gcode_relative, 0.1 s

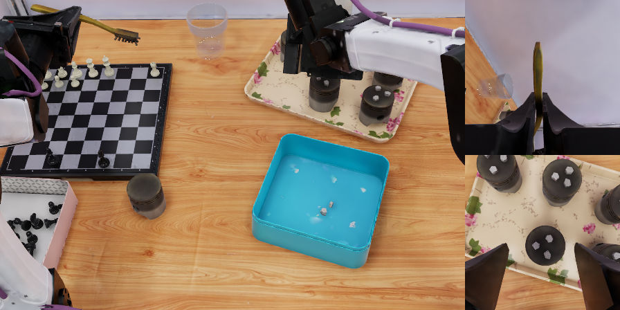R 490 -76 101, 78 -10 -62, -12 -99 0, 78. L 464 339 231, 100 2 0, 1 -16 99, 7. Camera -245 9 765, 62 8 -78, 6 -100 -5

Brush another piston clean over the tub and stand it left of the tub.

T1 G91 G1 X0.0 Y0.0 Z0.0 A0.0 B0.0 C0.0 S78.0
T2 G91 G1 X0.0 Y0.0 Z0.0 A0.0 B0.0 C0.0 S0.0
